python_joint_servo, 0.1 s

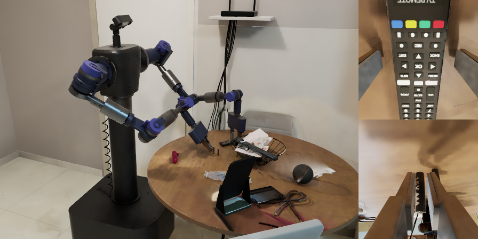R joints 147 -100 -147 -64 8 88 -108, 501 68 44, 61 4 -79, 1 100 6, 11. L joints 40 93 -82 -57 -6 105 -70, 605 307 24, 0 0 -100, 71 -70 0, 70. Camera 937 -1678 887, -32 88 -34, 94 34 0
right.servo_j([2.568, -1.743, -2.561, -1.124, 0.139, 1.535, -1.884])
right.gripper.move(0.011)
left.servo_j([0.699, 1.617, -1.438, -0.989, -0.103, 1.841, -1.213])
left.gripper.move(0.070)

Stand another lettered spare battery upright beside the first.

right.servo_j([2.541, -1.756, -2.546, -1.095, 0.114, 1.516, -1.908])
right.gripper.move(0.000)
